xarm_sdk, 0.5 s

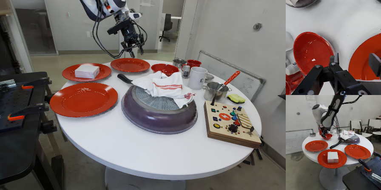R 655 151 121, 29 -38 -88, -58 67 -47, 55. Camera 315 -607 365, 39 76 -52, 90 -42 7
arm.set_servo_cartesian([655.3, 151.3, 120.8, -151.7, -1.6, -140.1])
arm.set_gripper_position(530)

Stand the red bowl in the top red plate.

arm.set_servo_cartesian([705.9, 139.2, 106.4, -154.1, -0.3, -130.6])
arm.set_gripper_position(487)
